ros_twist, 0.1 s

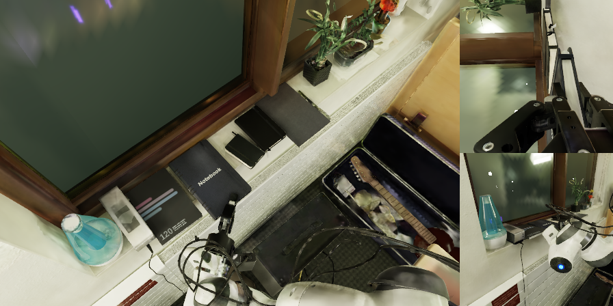R 647 121 9, 51 -86 -1, 0 1 -100, 18. Camera 410 350 944, 34 -30 -89, -67 -74 0

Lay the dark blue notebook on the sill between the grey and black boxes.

twist: {linear: {x: 0.000, y: 0.000, z: 0.000}, angular: {x: 0.00, y: 0.00, z: 0.00}}
gripper: {position: 0.000}
